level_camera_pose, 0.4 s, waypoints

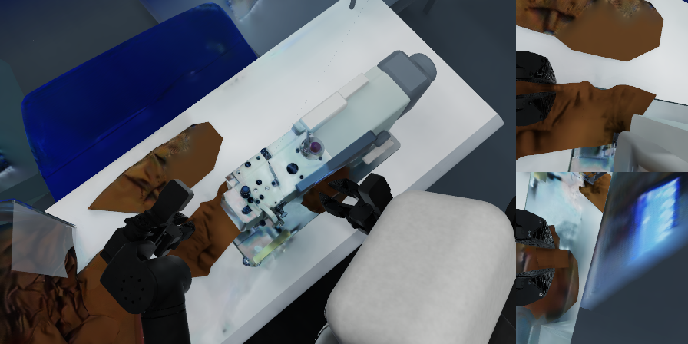R 161 1026 252, -54 67 50, 68 0 73, 26. L -161 1026 178, 28 91 31, 74 0 -67, 9. Camera 1071, 0 96 28, 100 0 0
R540756313446567550568500573026 L460756295528591531574500433009

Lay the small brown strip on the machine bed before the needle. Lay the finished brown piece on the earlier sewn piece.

R521759295430567525534500594000 L447756325516587546563527427000
